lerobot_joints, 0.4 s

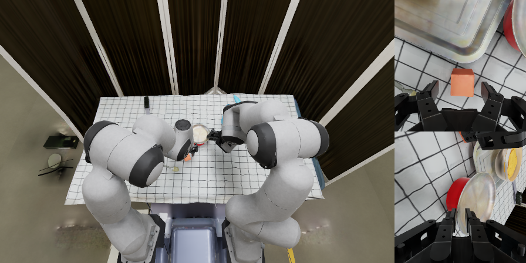R joints -23 17 34 -142 101 154 73, 480 -95 73, 34 62 -71, 30 65 70, 15. L joints -47 12 16 -150 -10 161 -90, 374 41 37, -1 0 -100, 39 -92 -1, 64. Camera -112 -34 1114, 52 1 -85, 2 -100 0
{"right_j1.pos": -23.5, "right_j2.pos": 16.5, "right_j3.pos": 33.9, "right_j4.pos": -142.3, "right_j5.pos": 100.5, "right_j6.pos": 153.9, "right_j7.pos": 72.9, "right_grip.pos": 18, "left_j1.pos": -47.3, "left_j2.pos": 12.1, "left_j3.pos": 16.1, "left_j4.pos": -150.0, "left_j5.pos": -9.9, "left_j6.pos": 160.9, "left_j7.pos": -89.8, "left_grip.pos": 76}

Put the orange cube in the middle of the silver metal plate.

{"right_j1.pos": -23.3, "right_j2.pos": 17.5, "right_j3.pos": 33.9, "right_j4.pos": -142.0, "right_j5.pos": 100.9, "right_j6.pos": 154.4, "right_j7.pos": 72.5, "right_grip.pos": 23, "left_j1.pos": -46.1, "left_j2.pos": 14.1, "left_j3.pos": 14.9, "left_j4.pos": -149.0, "left_j5.pos": -11.2, "left_j6.pos": 162.1, "left_j7.pos": -87.9, "left_grip.pos": 76}
